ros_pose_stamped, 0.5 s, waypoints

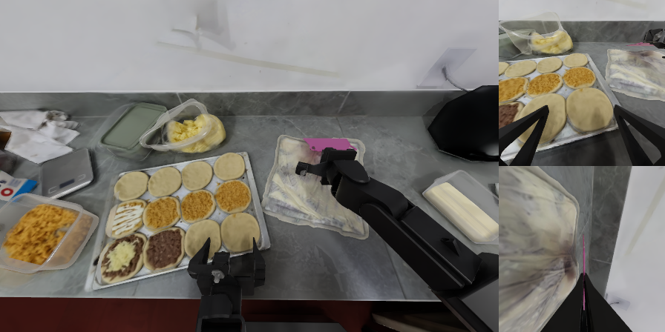R 683 -33 78, 91 -1 -42, 42 0 91, 1. L 437 232 63, 93 0 -38, 0 -100 0, 99. Camera 368 185 493, 54 1 -84, 0 -100 -1
right_pose: {position: {x: 0.6834, y: -0.0328, z: 0.0782}, orientation: {x: 0.599, y: 0.592, z: 0.378, w: 0.384}}
right_gripper: {position: 0.0014}
left_pose: {position: {x: 0.4367, y: 0.2324, z: 0.0633}, orientation: {x: 0.829, y: 0.002, z: 0.559, w: 0.001}}
left_gripper: {position: 0.0991}

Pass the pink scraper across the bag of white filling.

right_pose: {position: {x: 0.6102, y: -0.0200, z: 0.0792}, orientation: {x: 0.592, y: 0.591, z: 0.390, w: 0.386}}
right_gripper: {position: 0.0000}
left_pose: {position: {x: 0.4369, y: 0.2343, z: 0.0647}, orientation: {x: 0.829, y: 0.002, z: 0.559, w: 0.001}}
